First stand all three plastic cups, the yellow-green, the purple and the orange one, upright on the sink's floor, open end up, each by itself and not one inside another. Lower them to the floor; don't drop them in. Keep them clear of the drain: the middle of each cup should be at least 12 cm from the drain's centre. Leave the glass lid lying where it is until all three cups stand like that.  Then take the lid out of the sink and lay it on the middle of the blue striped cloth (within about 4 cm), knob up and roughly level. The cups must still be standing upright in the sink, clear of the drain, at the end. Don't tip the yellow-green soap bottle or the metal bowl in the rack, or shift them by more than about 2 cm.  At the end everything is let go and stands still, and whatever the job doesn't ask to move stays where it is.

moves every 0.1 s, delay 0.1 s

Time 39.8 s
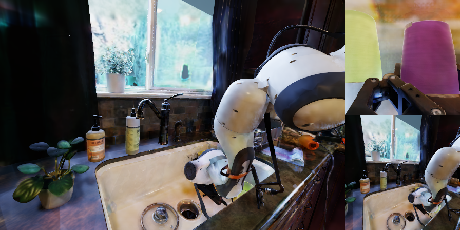C511 R592621423573542554440501580073e569496322

R502513503
R502512503
R502510503
R502508503
R502506502
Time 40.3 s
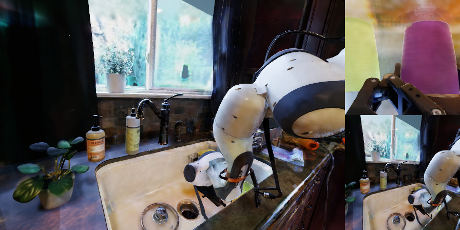C511 R592623423573542554440500580073e568499322

R502506502
R502506501
R501505501
R500504501
R499503501
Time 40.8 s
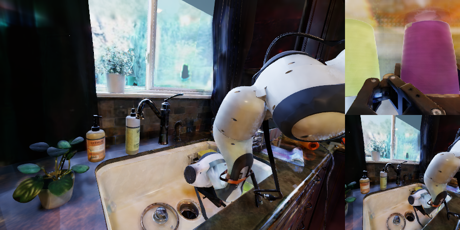C511 R593624424573541555440501580073e568500322

R499502500
R499502500
R499502499
R500502499
R500502499
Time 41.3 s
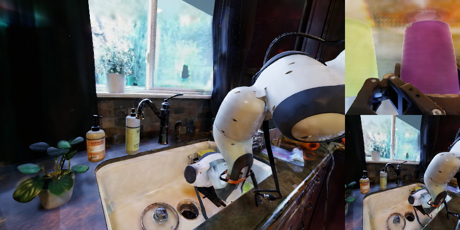C511 R593624424572541555439500579073e568500322

R500502499
R500502499
R500502499
R500502499
R501500499
R502497500
R502497500500500500515
R502497499499500500515
R502497499499500500515
R503496499500500499508
R504494499
